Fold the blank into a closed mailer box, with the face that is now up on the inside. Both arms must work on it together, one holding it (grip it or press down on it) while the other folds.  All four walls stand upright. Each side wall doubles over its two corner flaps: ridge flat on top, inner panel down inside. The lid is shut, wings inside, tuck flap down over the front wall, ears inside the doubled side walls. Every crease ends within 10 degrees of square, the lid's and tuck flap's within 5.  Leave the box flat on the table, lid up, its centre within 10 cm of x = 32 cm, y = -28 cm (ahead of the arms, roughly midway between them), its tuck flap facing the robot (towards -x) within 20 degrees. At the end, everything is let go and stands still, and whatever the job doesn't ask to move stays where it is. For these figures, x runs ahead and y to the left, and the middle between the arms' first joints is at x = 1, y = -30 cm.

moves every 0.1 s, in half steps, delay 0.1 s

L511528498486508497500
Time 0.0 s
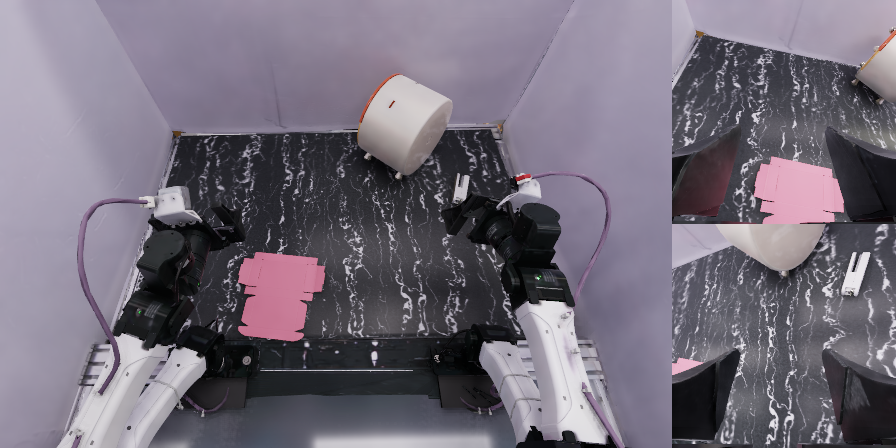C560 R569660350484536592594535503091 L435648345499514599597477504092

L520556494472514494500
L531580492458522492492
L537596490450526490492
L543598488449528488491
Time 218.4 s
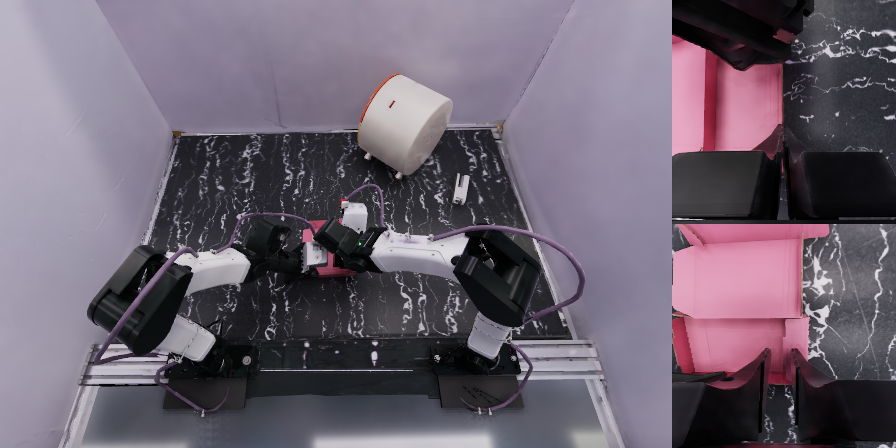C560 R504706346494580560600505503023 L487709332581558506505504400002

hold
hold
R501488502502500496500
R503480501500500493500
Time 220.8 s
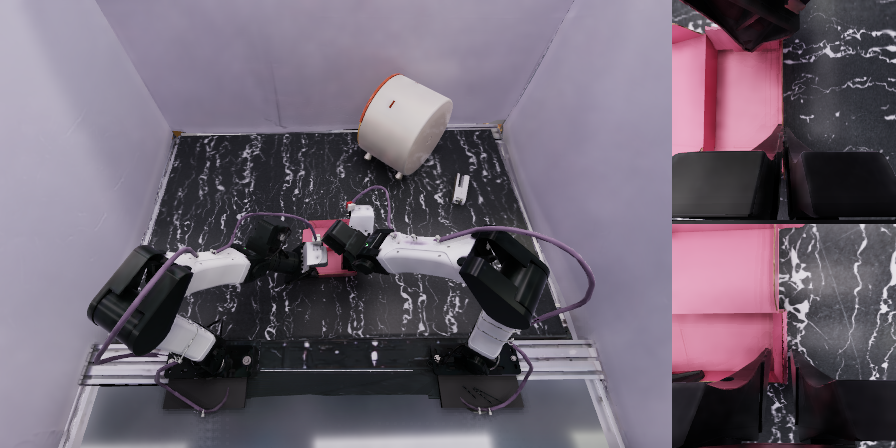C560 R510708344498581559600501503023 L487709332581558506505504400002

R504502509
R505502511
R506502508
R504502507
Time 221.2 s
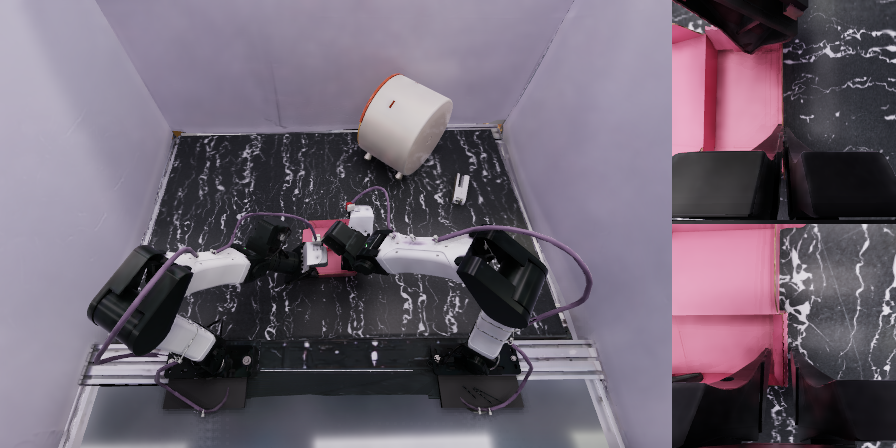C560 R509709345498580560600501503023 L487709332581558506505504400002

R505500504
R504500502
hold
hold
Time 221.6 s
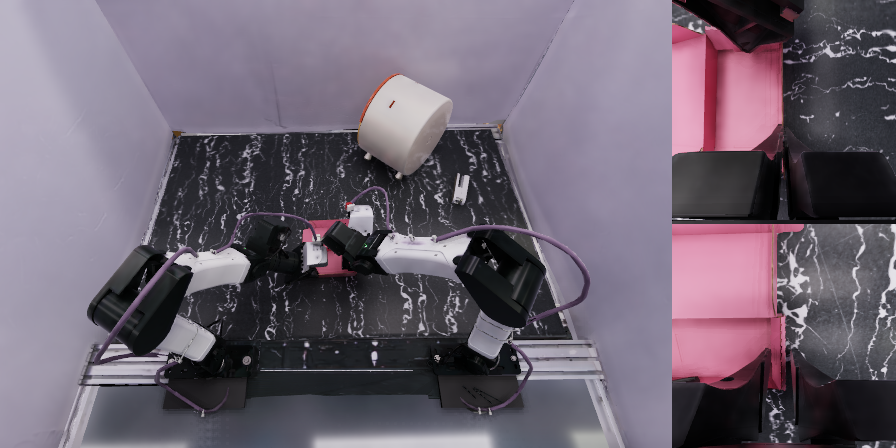C560 R510709346499579561600499503023 L487709332581558506505504400002

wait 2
R500500500499500503493
R500500500498500501493
R500500500499500503489
R500498500499500503493
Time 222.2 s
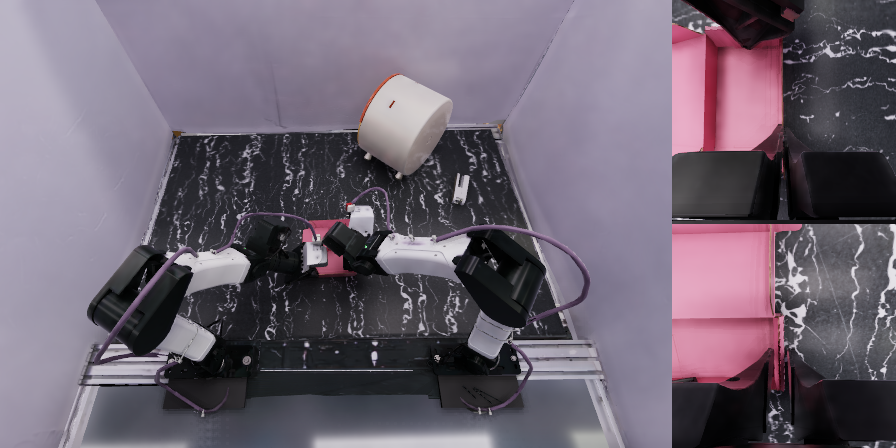C560 R510709346499579561600499503014 L487709332581558506505504400002

R500498500499500503492
hold
hold
hold
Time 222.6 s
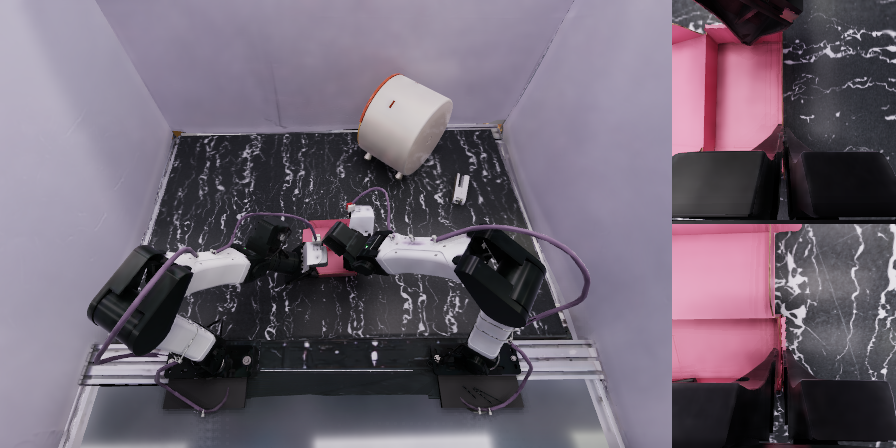C560 R510709346499579561600499503006 L487709332581558507505504400002

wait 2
R499498498500500500507 L502500499500500500518
L500500500500500500518
L500500500500500500515
hold
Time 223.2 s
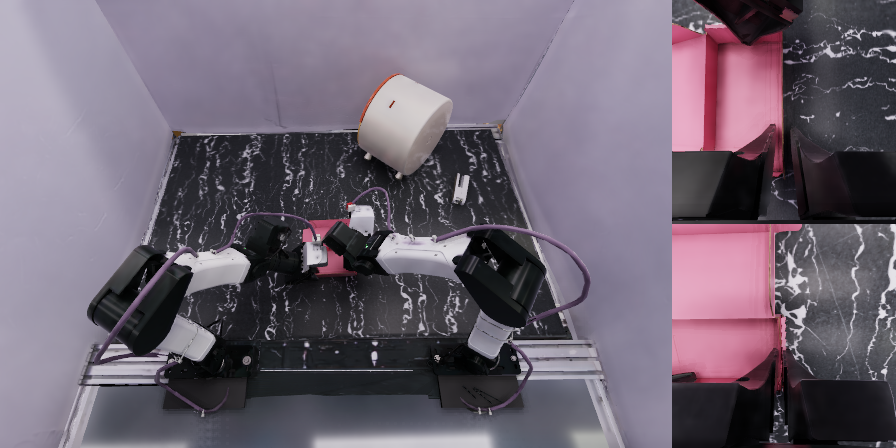C560 R510709346499579561600500503006 L487709332581558507505504400018

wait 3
L500480500
L500480500
L500480500
L499490498
L497500495
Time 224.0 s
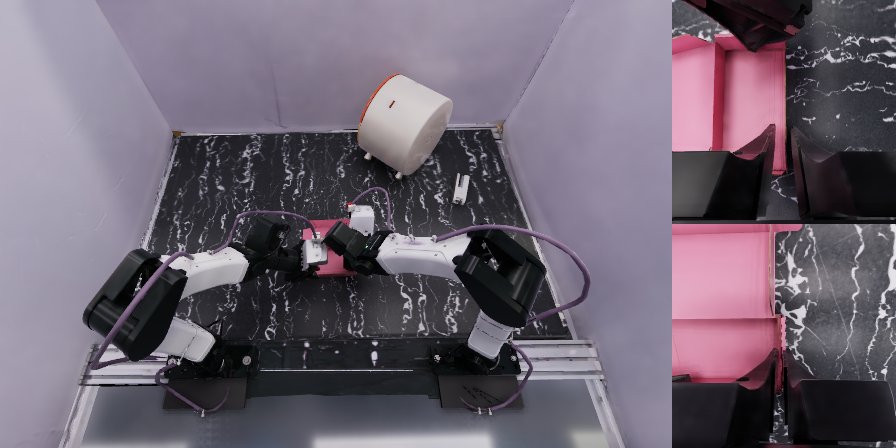C560 R510709346499579561600500503006 L487706332582557507505506400018

L497502495
L497502495
L498500497
hold
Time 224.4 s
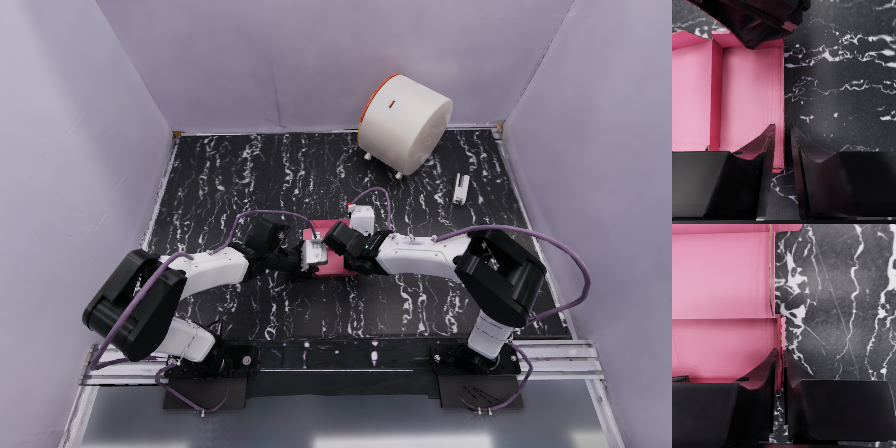C560 R510709346499580561600499503006 L487707332581558507505504400018

hold
hold
L501496502
hold
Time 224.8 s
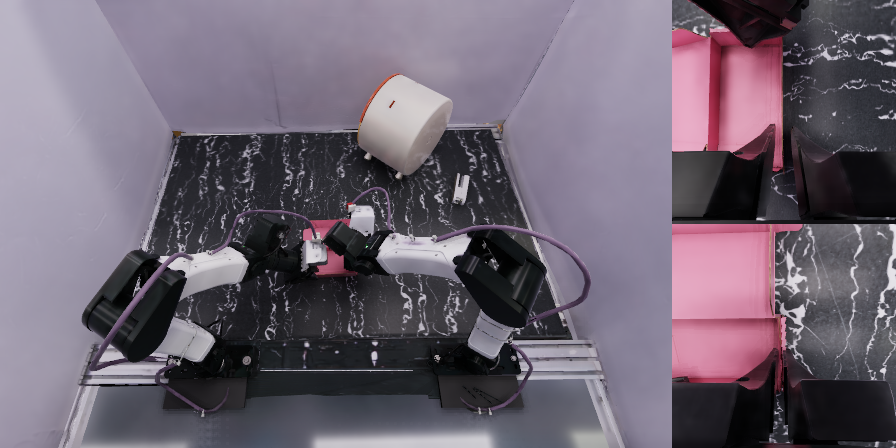C560 R510709346499580561600499503006 L487707332581558506505504400018

hold
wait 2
L488486501
L476472499
L465456497
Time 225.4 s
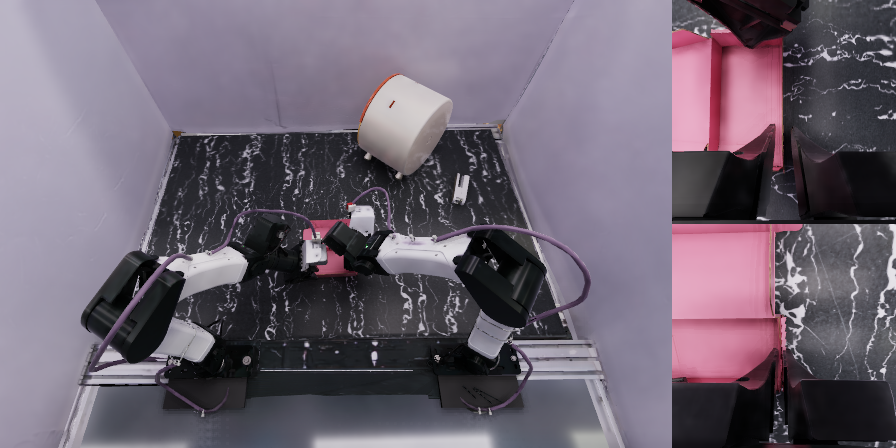C560 R510709346499580561600499503006 L486705332581559507506504400018

L460452493
L472472487491492501500
L483494485485482503500
L493508486479470504500
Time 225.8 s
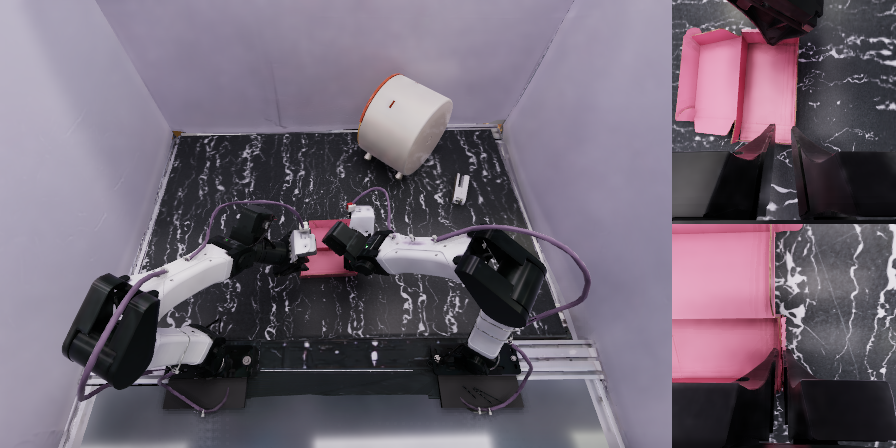C560 R510709346499580561600499503006 L481697334581557514512506401018

L493516493477460506500
L492520496477454506500
L491520501477450506500
L491518508480448506495
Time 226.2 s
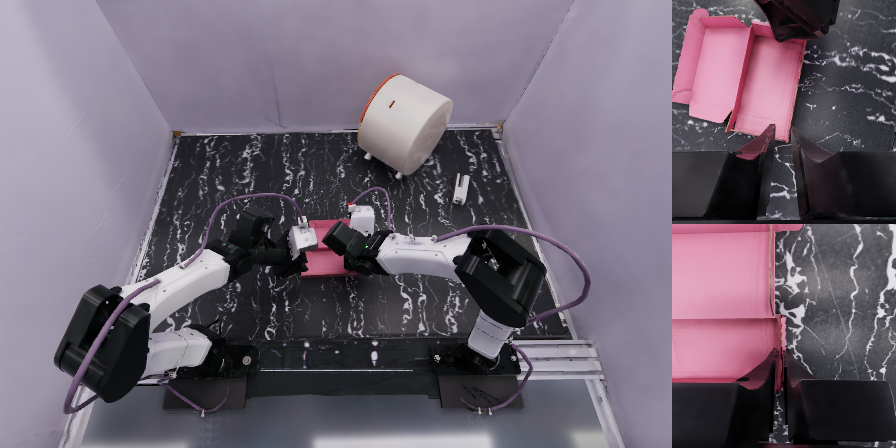C560 R511709346499580561600499503006 L480697334576561523530498405018

L492516510482448505495
L491516511482448505494
L489516512483446504500
L489516512484446506500
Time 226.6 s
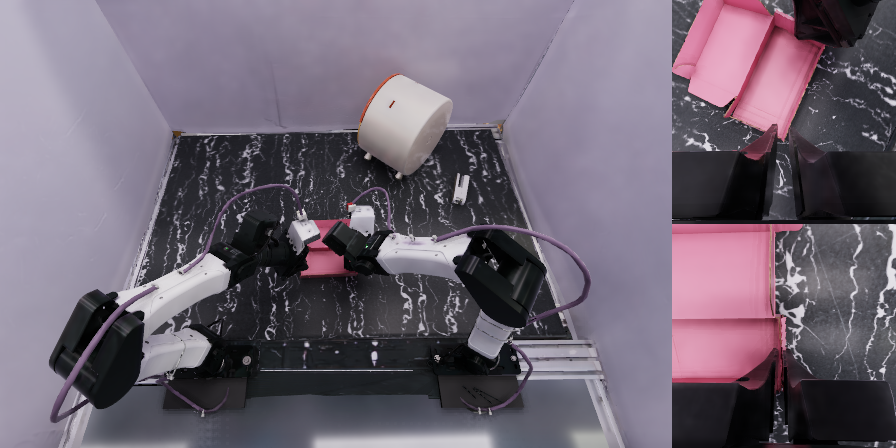C560 R511709346499580561600499503006 L480697335568565534551491414012

L490514514484446506500
L491512516484446506500
L489508517484444506500
L491506518484444506500
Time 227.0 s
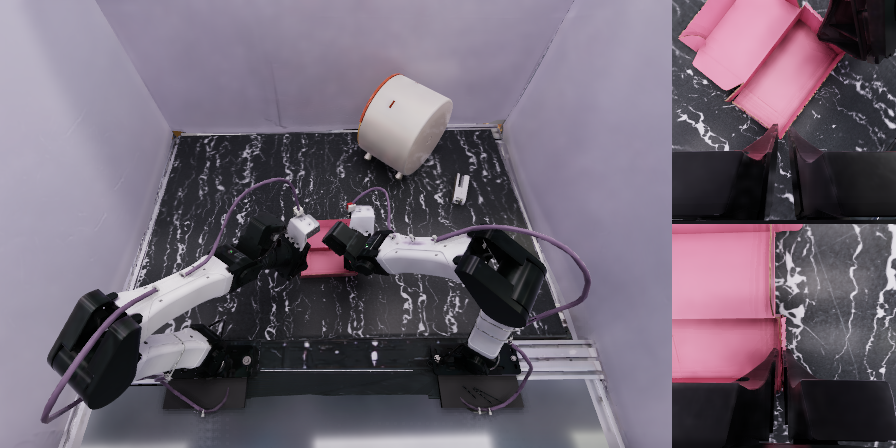C560 R511709346499580561600499503006 L479698336557569543569487429012

L491506518486444507500
L488510518484444508500
L487514516484446508500
L484514516484444508500
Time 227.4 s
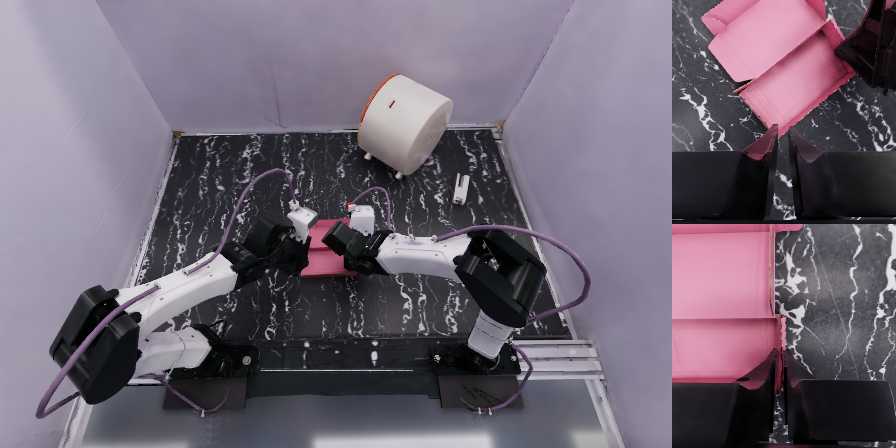C560 R510709346499579561600499503006 L479696339545573550584484448012

L486514514484444508500
L484514513484446508495
L484514513484446508495
L483514511485446510500
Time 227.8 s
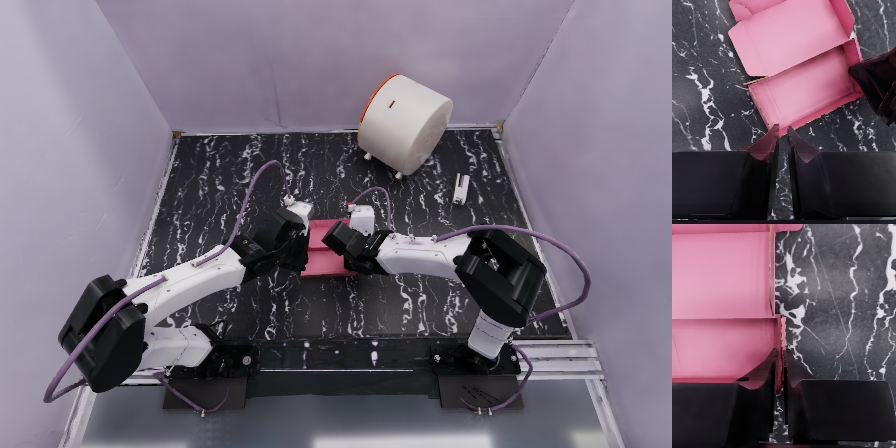C560 R510709346499579561600499503006 L479696341532578554594482470004

L483514511483446511500
L484514508483446511496
L481516508483444511500
L481518503488458511500
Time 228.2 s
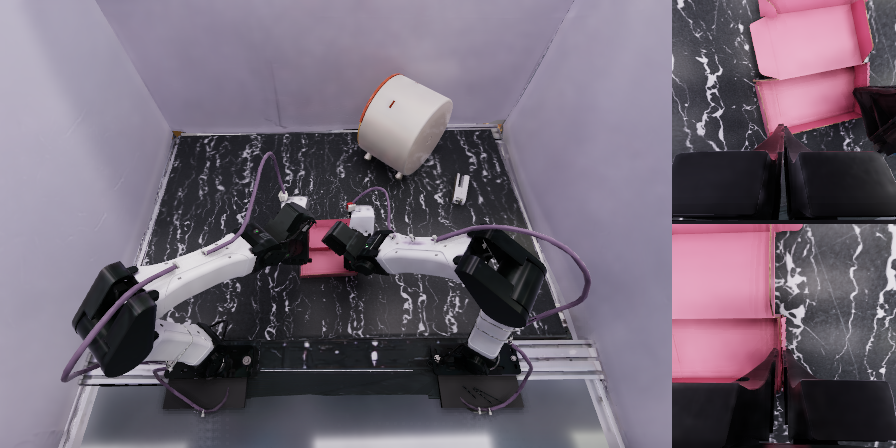C560 R510709346499579561600499503006 L479696343518583553598482494000

L481518501493472512500
L482518498497484509500
L487514499499490510500
L491514501501494509500
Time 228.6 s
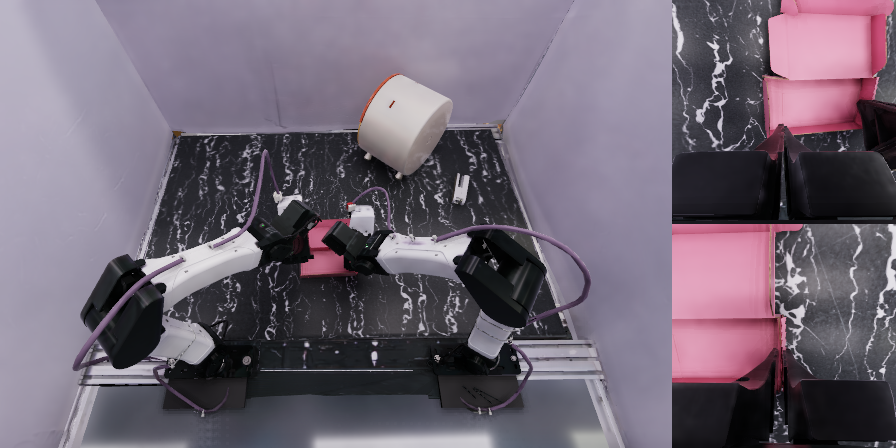C560 R510709346499579561600499503006 L477696343512585552598483505000

L491512501501496509500
L492512503500498507500
L494508502
L497504502
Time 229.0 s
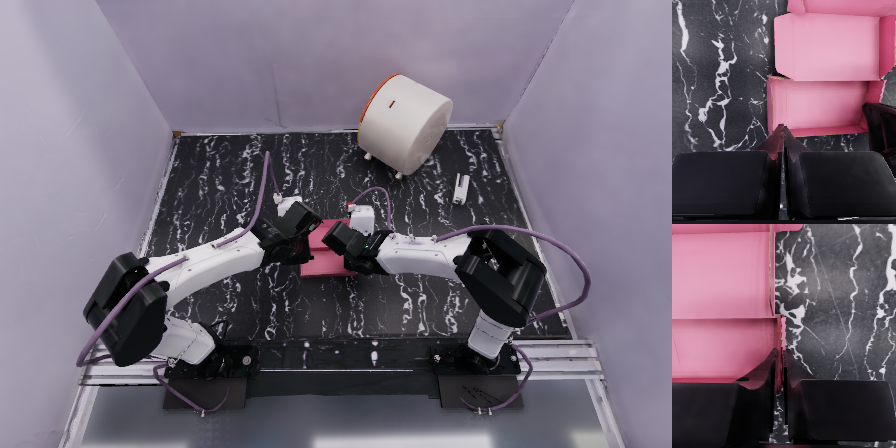C560 R510709346499579561600499503006 L477698343508585552599487506000

hold
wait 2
R500500500499500503500 L506506501502502492500
L511512502504502485500
R500500500500500507500 L517518503506502477500
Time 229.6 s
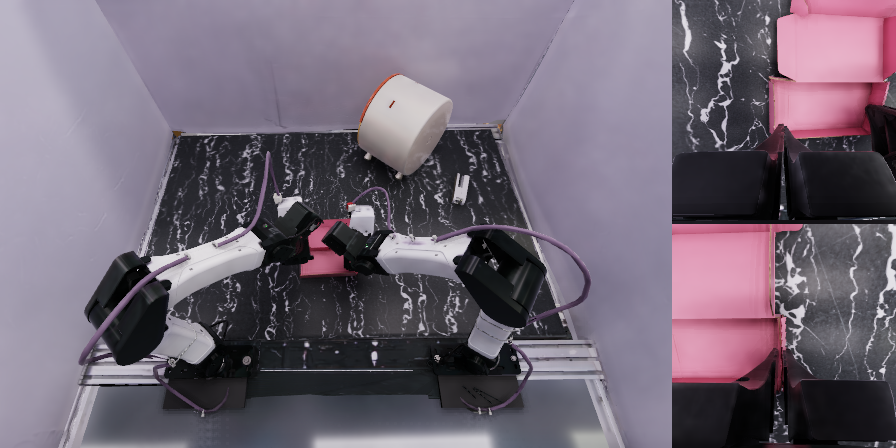C560 R510709346499579561600499503006 L477698344508584553599486507000

R501500497498498508500 L520522501507504471500
R501502497498498508500 L521522503507504474500
R506508494 L520518508508504476500
R508516487494498502500 L518520509507502481500
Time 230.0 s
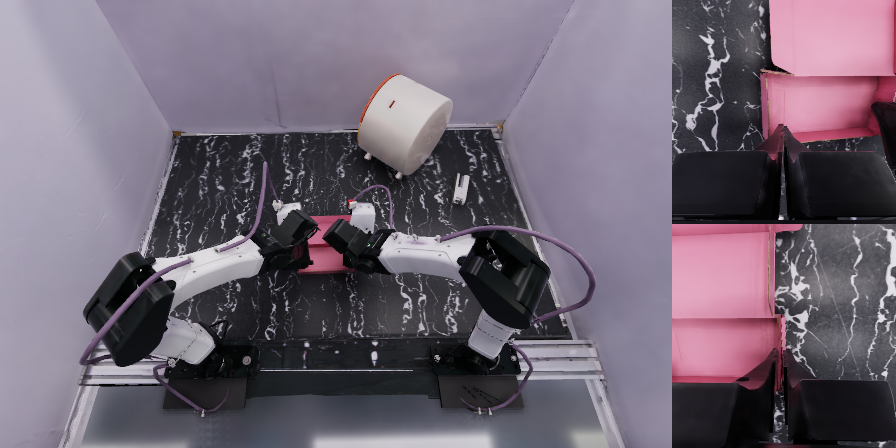C560 R509707347496578563600503502006 L478704343514583554598480505000

R509518484493498500500 L513526508504502485500
R509518484493496497500 L501522504502502489500
R508516487494498499500 L488518501502502492500
R504508492 L479512497500502493500
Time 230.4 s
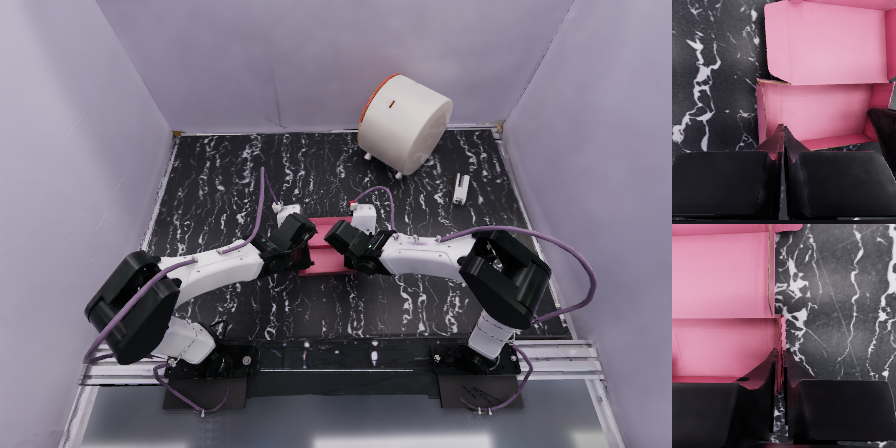C560 R510709346496579561600503502006 L478706344517582555597476506000

R502504496 L478506496500504493500
L481500496503506493500
L484496498503508493500
L486500497503508493500
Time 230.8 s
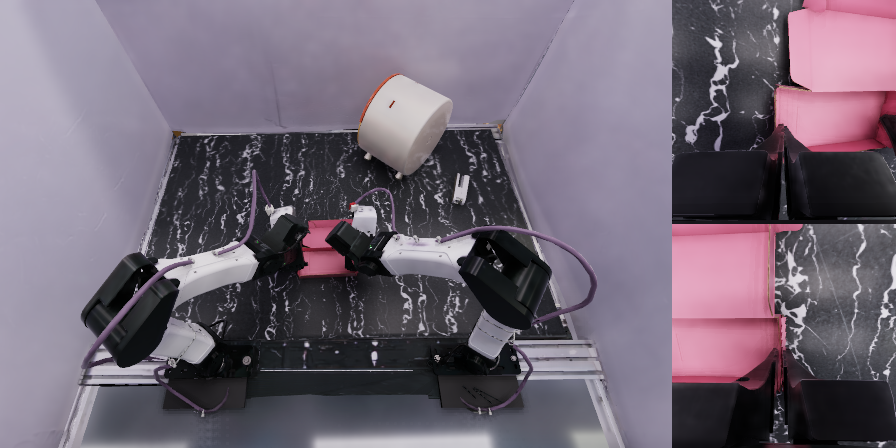C560 R510709345496580560600503503006 L474708344516582555597476507000

L485502496501508494500
L489502495501508494500
L497498495503508493500
L514482493503508493500
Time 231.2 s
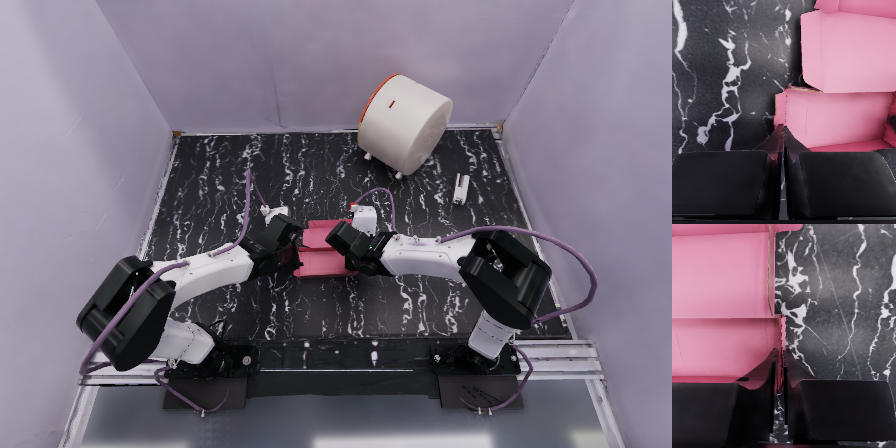C560 R510709345496580560600503503006 L471708344516582555597476507000

L527468489503506493500
L533454481503506493500
L537442476503504493500
L526452466504502495500
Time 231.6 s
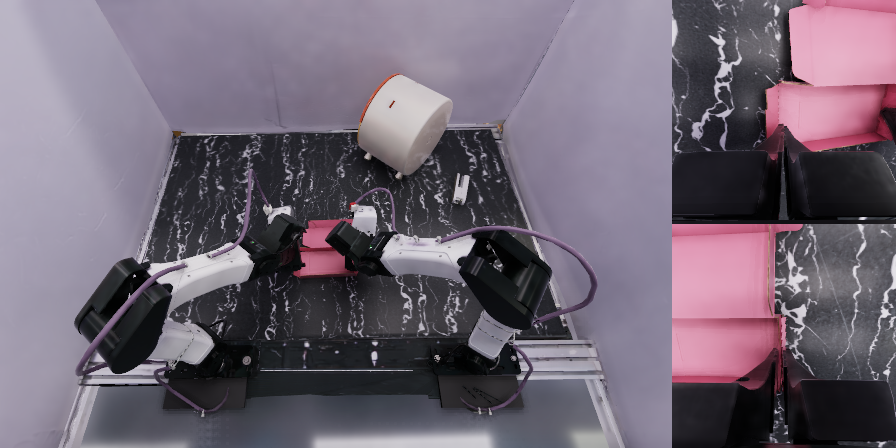C560 R510709345496580560600503503006 L475704342519582554597475504000

L510470457
L499488448
L495496446
L491514446
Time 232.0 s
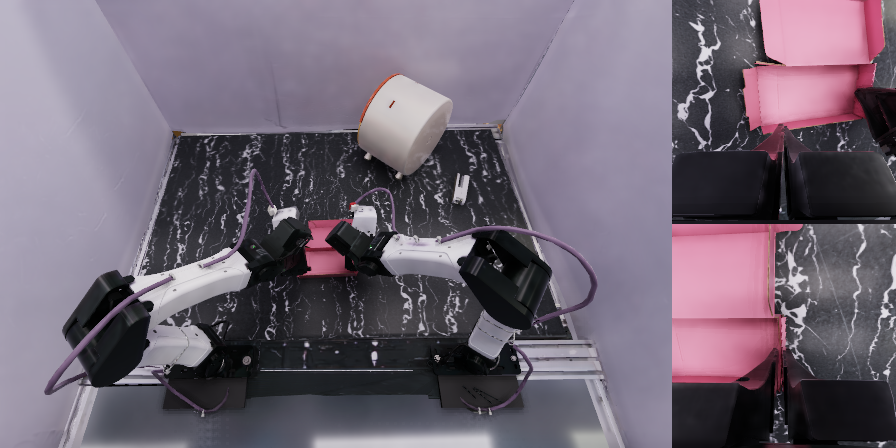C560 R510709345496580560600503503006 L478699336521580556596473502000

L487528451496494501500
L484530465497494502500
L487530480
L490526492
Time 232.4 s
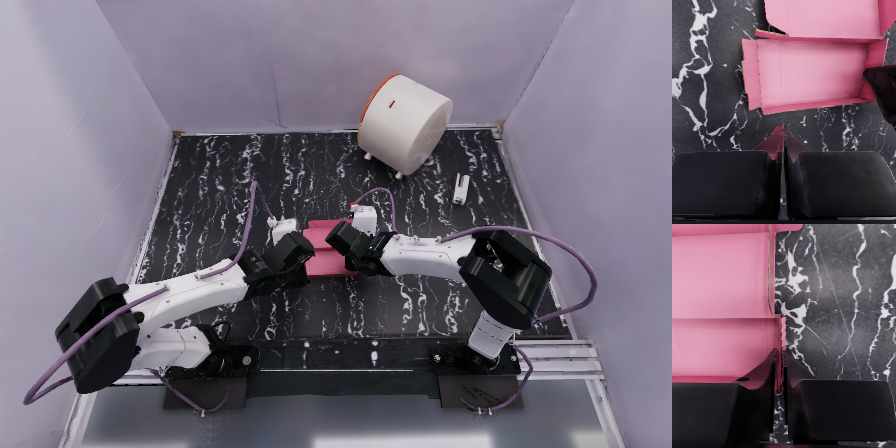C560 R510709345496580560600503503006 L478702331520581555597475503000

L492526496
L496522498
L500522500
L500524500
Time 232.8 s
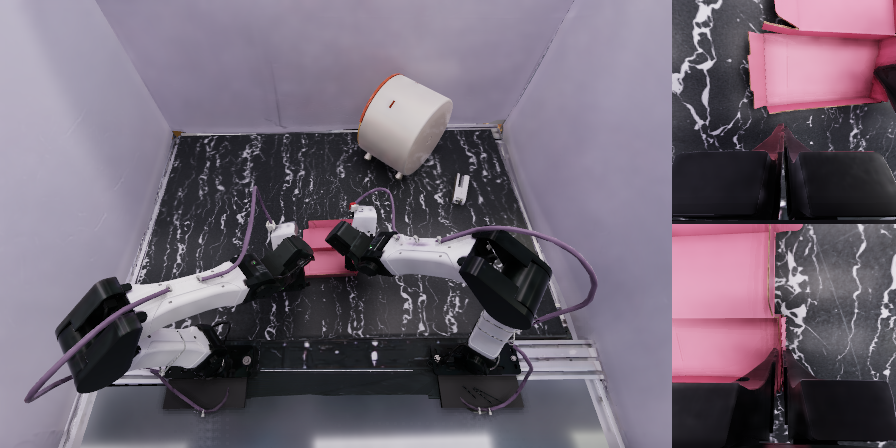C560 R510709345496580560600503503006 L477704330519581555597475504000

L499528498
L496528498
L499520498
L500514500
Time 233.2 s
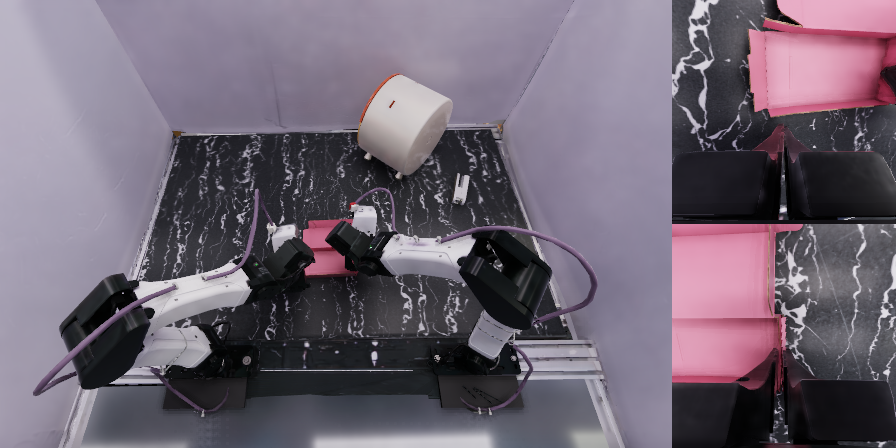C560 R510709345496580560600503503006 L477707330519582555597475504000

L500510500
L497510499
L496510498
L495510496
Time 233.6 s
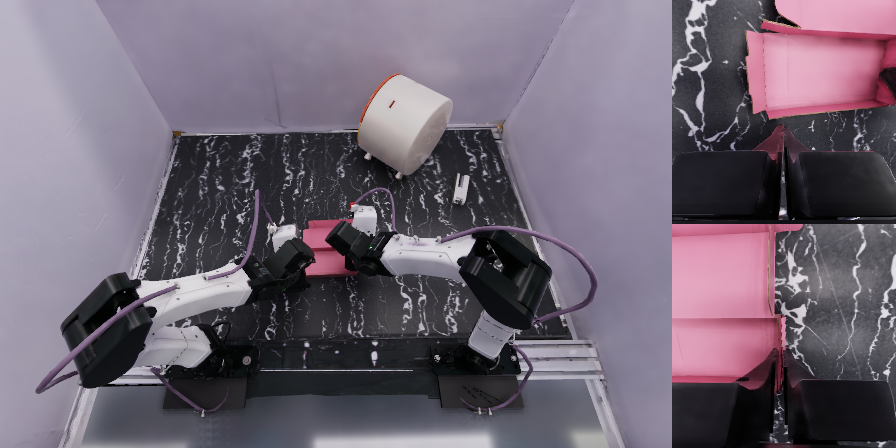C560 R510709346496580560600503503006 L477707331519581555597474504000

L495508496
L499504498
hold
hold
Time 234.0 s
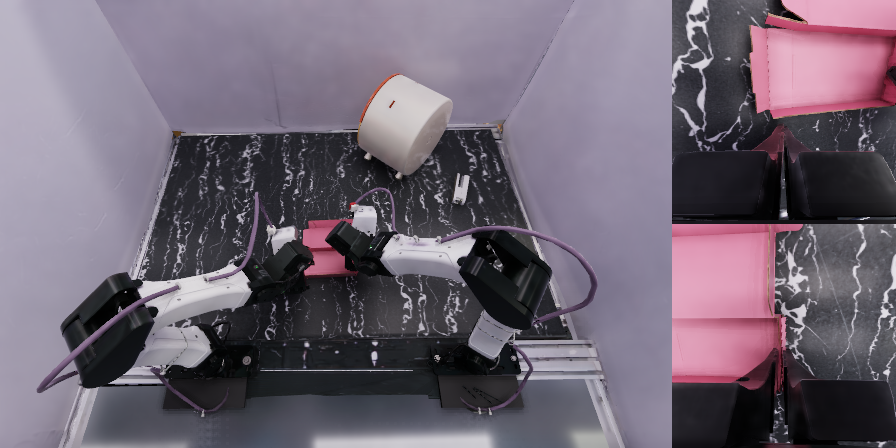C560 R510709346496580560600503503006 L477709330519581555597474504000

hold
hold
hold
L499504510499498496500
L501508519499496491500
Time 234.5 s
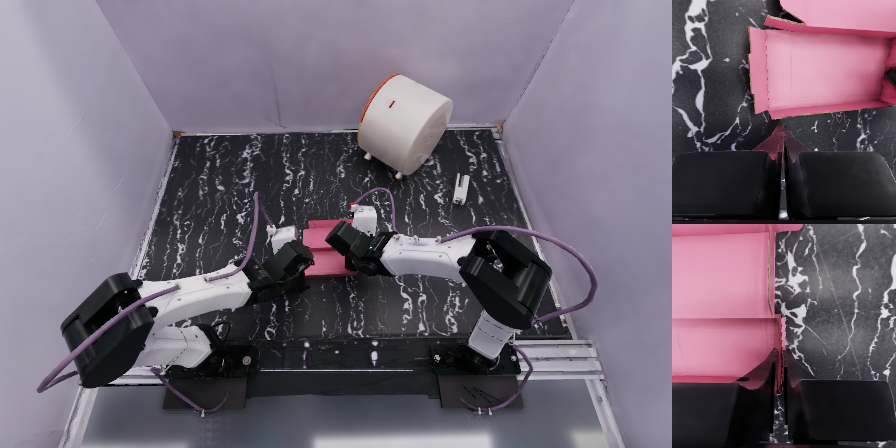C560 R510709346496579561600503503006 L477709330519581556596474504000

L501508523499498491500
L506506523498500494500
L511502519499504496500
L511500519499508498500
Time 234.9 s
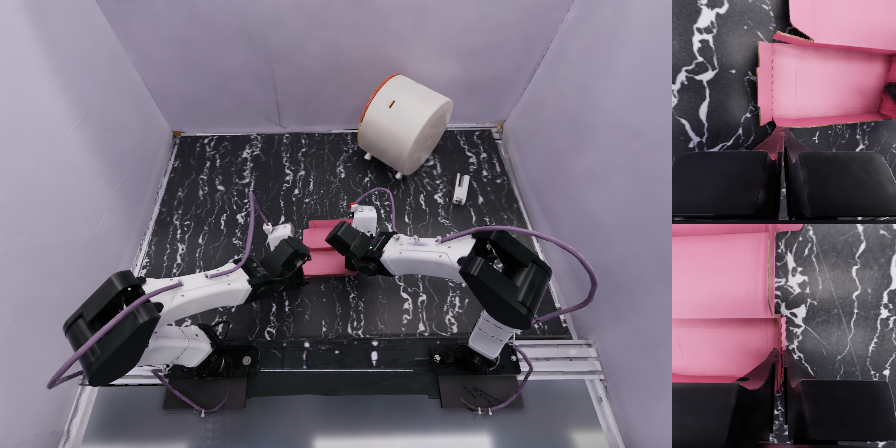C560 R510709346496579561600503503006 L476710334519580557595471508000

L512496521499508498500
L516494523501508497500
L521490520502508496500
L526484524502508496500
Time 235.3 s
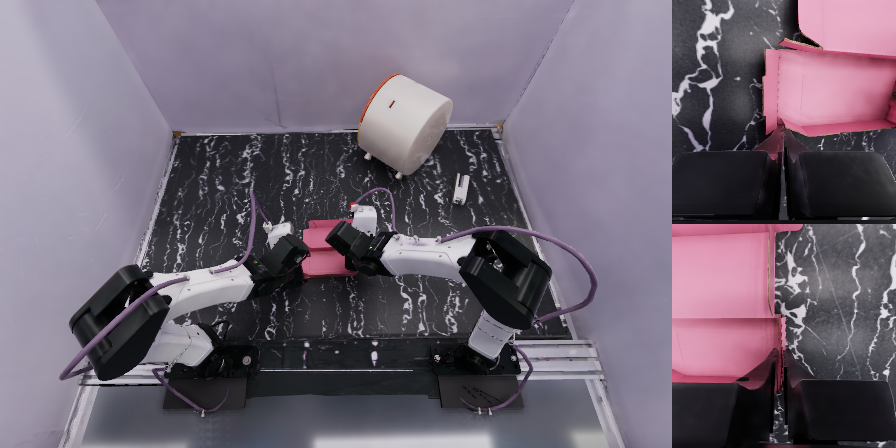C560 R510709346496579561600503503006 L475712335518581555596472509000

L525482527502508496500
L525482527501508494500
L521486520502506496500
L518488512502508496500
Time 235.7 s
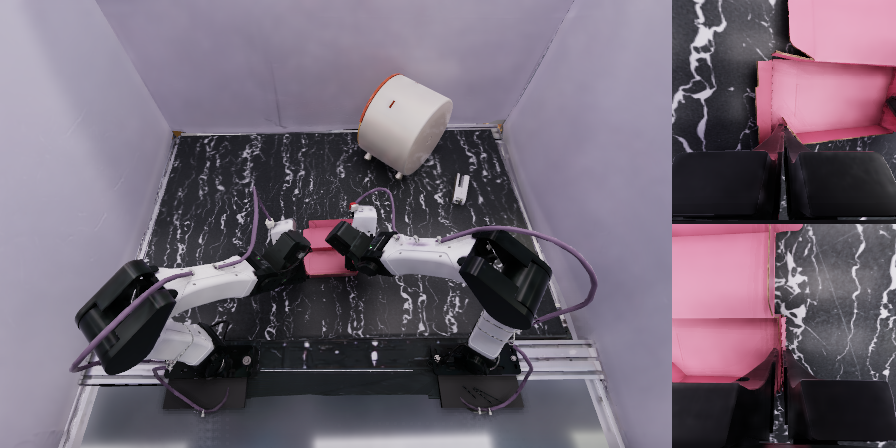C560 R510709346496579561600503503006 L476711337519581556596472509000

L517486511502508496500
L517486511502506496500
L517486511502506496500
L516488509501506497500
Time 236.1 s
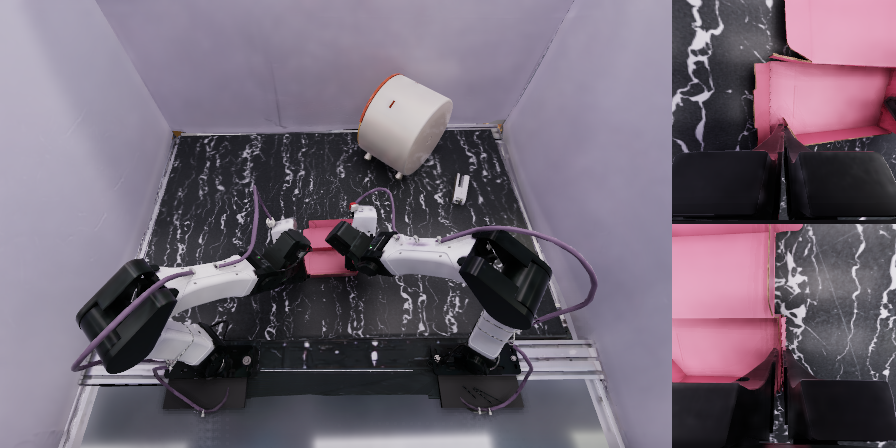C560 R510709346496579561600503503006 L477711338520580556595471507000

L509492506
L504498502
hold
hold
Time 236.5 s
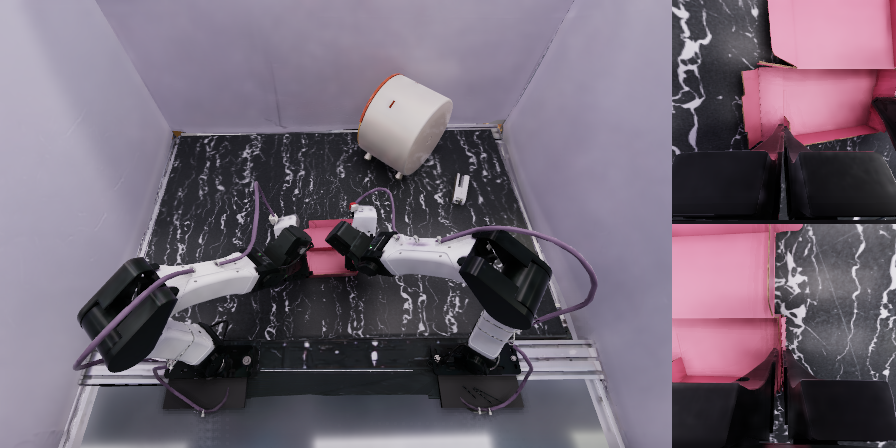C560 R510709346496579561600503503006 L479709339522580556595470505000

hold
L491500504
L484498508
L483480511
L487464509
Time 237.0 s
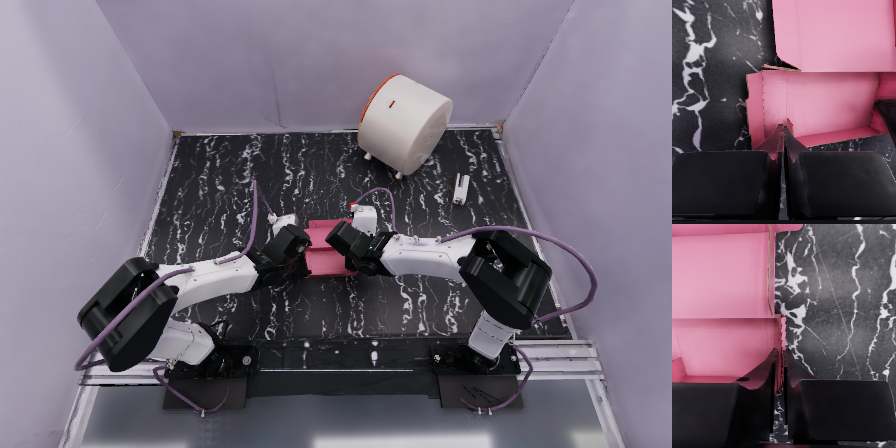C560 R510709346496579561600503503006 L477710340521580555595470506000

L493448507
L493438504
L487458509496504493514
L482480512487506487507
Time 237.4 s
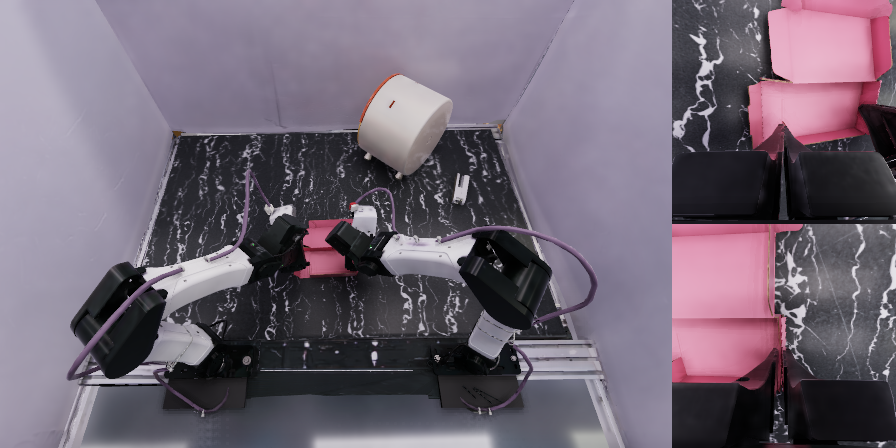C560 R510709346496579561600503503006 L477701343524579557595468505001

L479498516481510482507
L488502518478514478500
L499502517479518476500
L504502517479520473500
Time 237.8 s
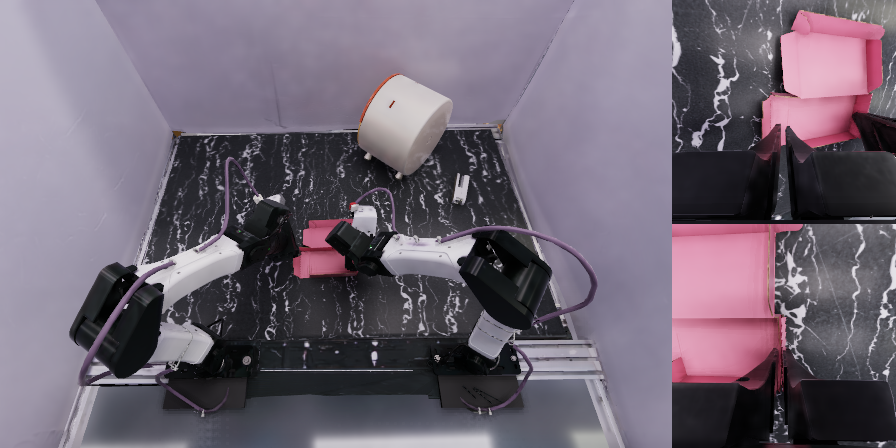C560 R510709346496579561600503503006 L472701349531581550591460508006

L506498516479520473506
L507496517480520470506
L507494517480520470508
L506496516480520470500
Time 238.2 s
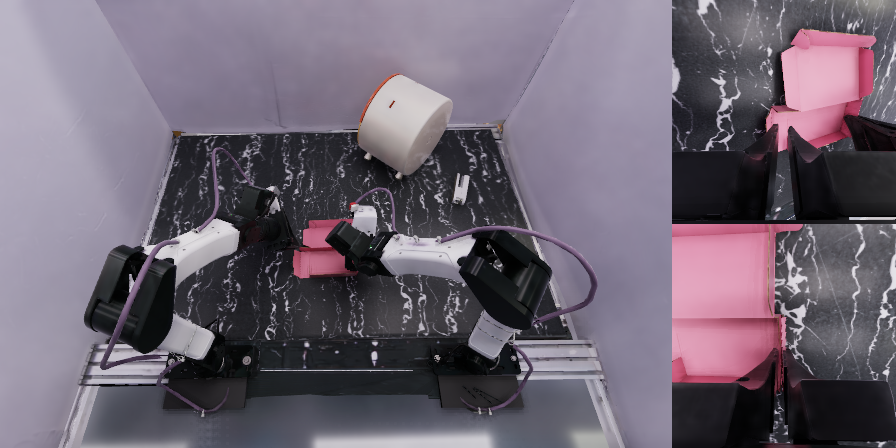C560 R510709346496579561600503503006 L471701355543580541586450508013

L509498511479522468508
L515500504479524466505
L520500501480526463509
L521500498479528461506
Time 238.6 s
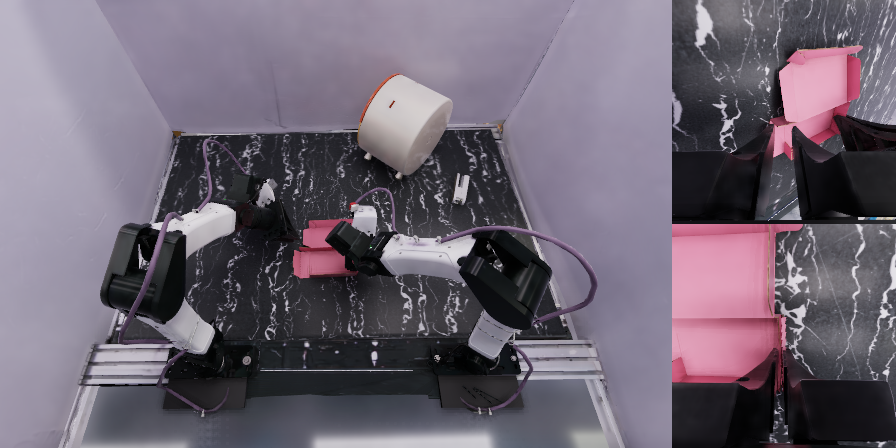C560 R510709346496579561600503503006 L470702360556577531579439507021

L522496500481528460509
L520494501479526458506
L521502491483520468500
L519508482487516477500
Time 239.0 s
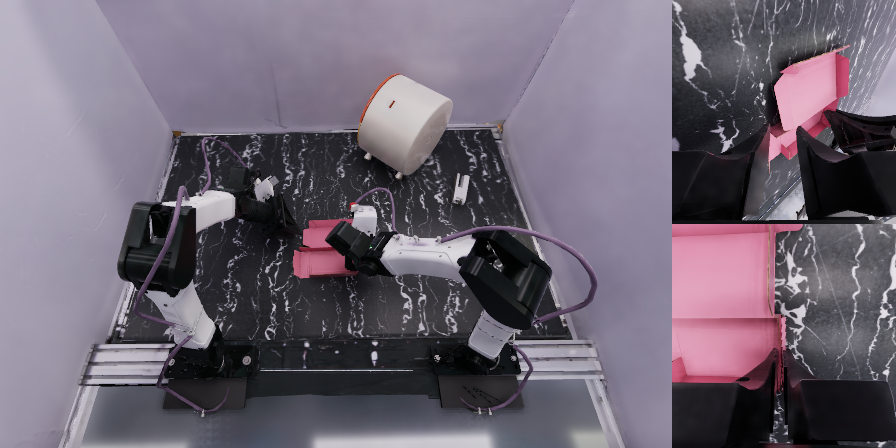C560 R510709346496579561600503503006 L471704364569569520570428506030

L519512475492512484500
L516506477495508489500
L514508481496506491500
L514512481494506492500
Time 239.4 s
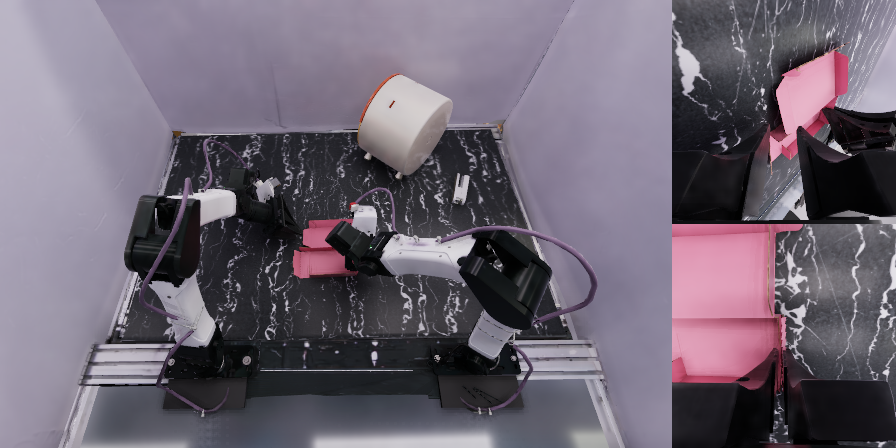C560 R510709346496579561600503503006 L472705364572567518567426505030

L513518477493506493500
L514524474493506493500
L514524474493504493500
L514518474493504493500
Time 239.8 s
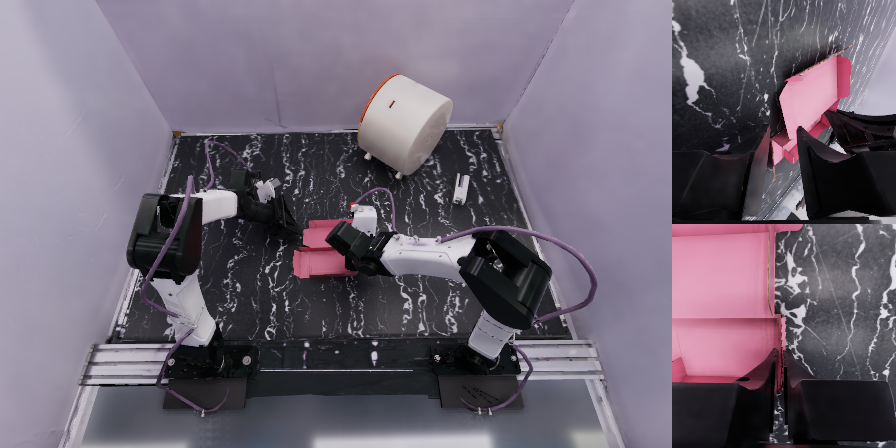C560 R510709346496579561600503503006 L472708364572567518567426505030

L514512474493504493500
L515506476493504493500
L514504474491504494500
L514504471491504494500
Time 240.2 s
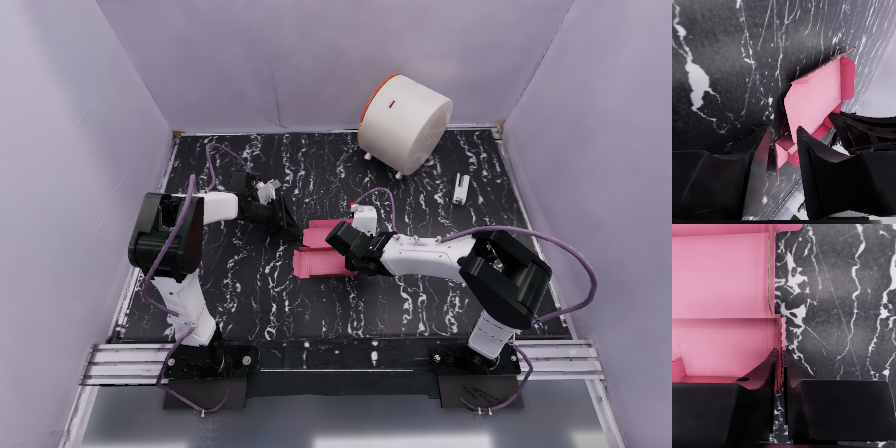C560 R510709346496579561600503503006 L472709365572566519567426504030

L514504471491504494500
L512504475491504494500
L509498484494502494500
L504496495
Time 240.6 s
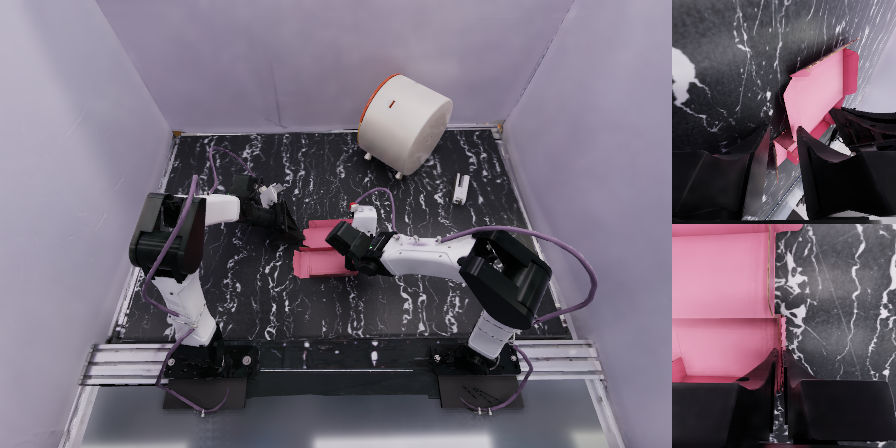C560 R510709346496579561600503503006 L474710362574565516565425504030

hold
hold
hold
hold
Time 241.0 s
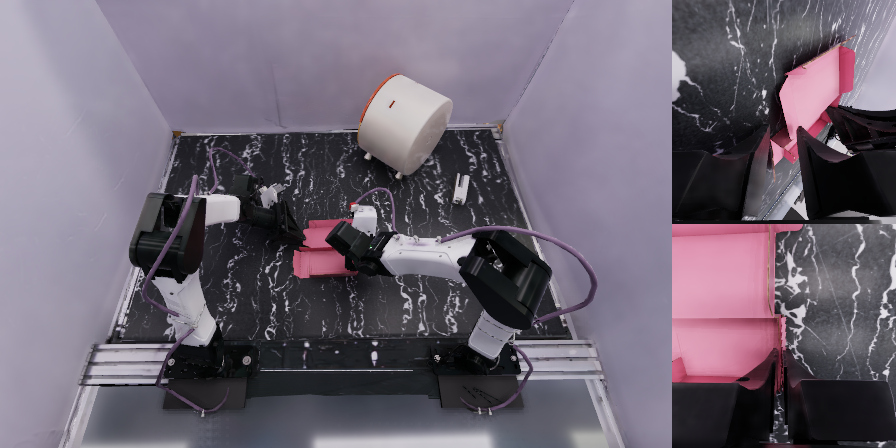C560 R510709346496579561600503503006 L474709361575564515564424506030

L510502501
L524500501
L534500501
L541502504
L524496508
L511492512502496503500
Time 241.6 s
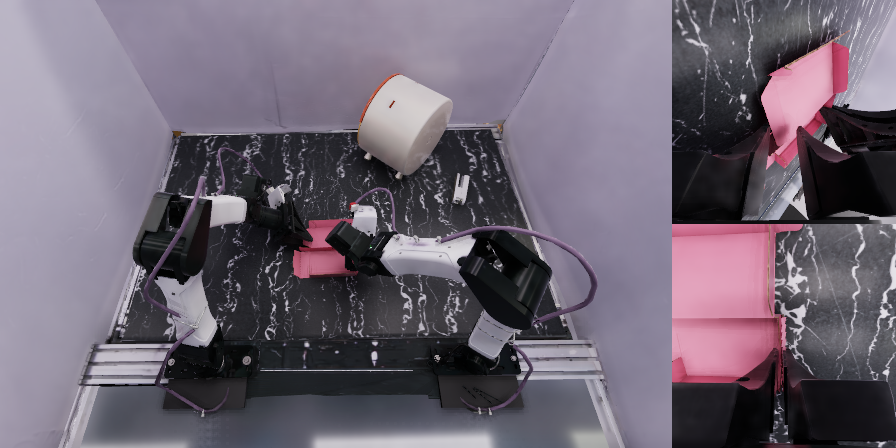C560 R510709346496579561600503503006 L480708360576563513563423505030

L497488514503496505500
L496482515503496505500
L496474515504496507500
L497466517506496506500
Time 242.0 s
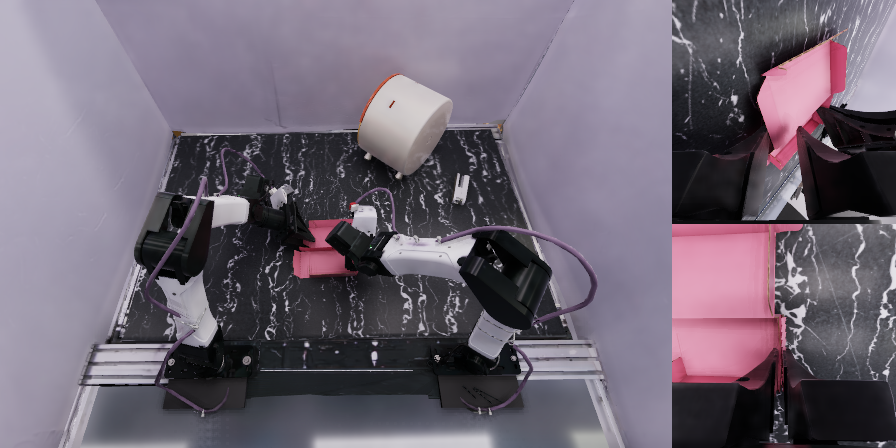C560 R510709346496579561600503503006 L481708359576564511563423507030

L502462521508496504500
L506458523511496505500
L508460523511496505500
L508466523511498505500
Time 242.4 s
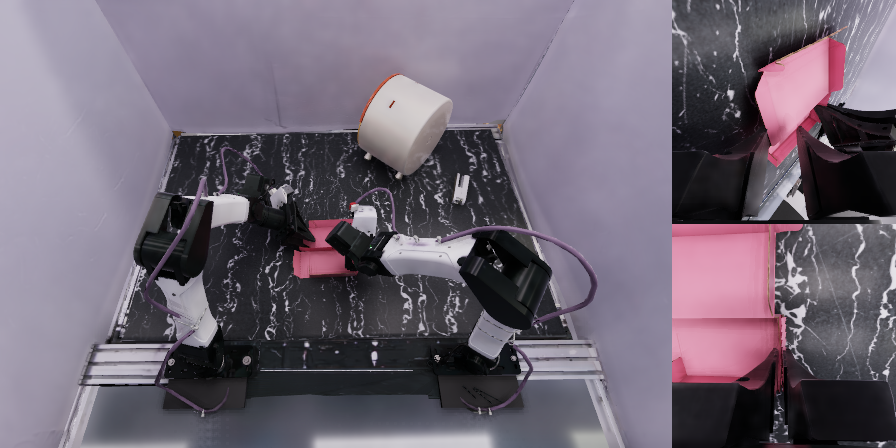C560 R510709346496579561600503503006 L481707359576564511563423508030

L507470522511496505500
L506472523511496505500
L503476522511496505500
L501476523512496504500
